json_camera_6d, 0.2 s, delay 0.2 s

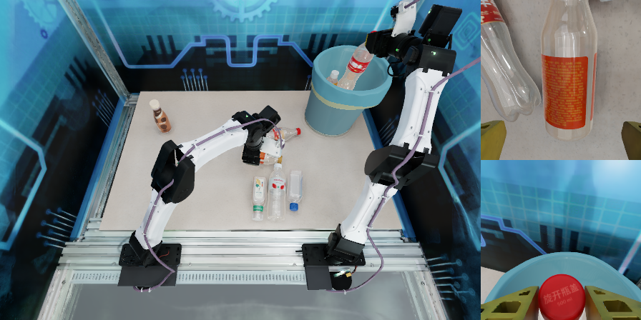R 405 -371 698, -23 -64 73, 97 -24 9, 29. L 56 -41 884, 12 20 97, -21 96 -17, 80. Camera 852, -1 -50 -86
{"right": {"position": [0.405, -0.371, 0.698], "rotation": [-0.123, -0.729, -0.674, 0.966, -0.243, 0.087], "gripper": 0.029}, "left": {"position": [0.056, -0.041, 0.884], "rotation": [0.972, 0.181, -0.152, -0.207, 0.963, -0.174], "gripper": 0.080}}

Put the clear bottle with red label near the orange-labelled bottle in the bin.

{"right": {"position": [0.378, -0.360, 0.797], "rotation": [-0.123, -0.771, -0.625, 0.865, -0.392, 0.314], "gripper": 0.000}, "left": {"position": [0.056, -0.041, 0.884], "rotation": [0.972, 0.181, -0.152, -0.207, 0.963, -0.174], "gripper": 0.080}}
